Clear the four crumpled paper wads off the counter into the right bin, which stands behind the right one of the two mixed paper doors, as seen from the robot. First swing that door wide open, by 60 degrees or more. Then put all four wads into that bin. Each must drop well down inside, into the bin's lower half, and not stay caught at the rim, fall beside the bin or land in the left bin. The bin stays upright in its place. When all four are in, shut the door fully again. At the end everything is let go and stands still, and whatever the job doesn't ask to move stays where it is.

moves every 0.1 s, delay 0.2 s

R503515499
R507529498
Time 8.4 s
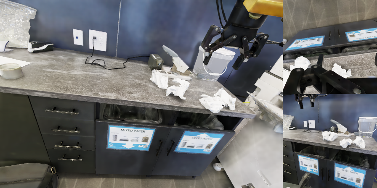C532 R568527346505599510400505509088e591429227

R506528499
R509535500
R512538501501499501500
R514543501
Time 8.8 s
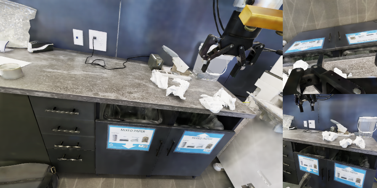C532 R568534345505599509400504509088e591429228

R513533502
R513534502
R513536502
R515542501
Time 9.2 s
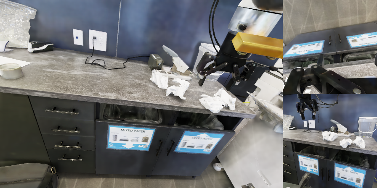C532 R571546344504600509400503509088e590428233

R513533501
R514534501
R514536502
R515542502501497500500
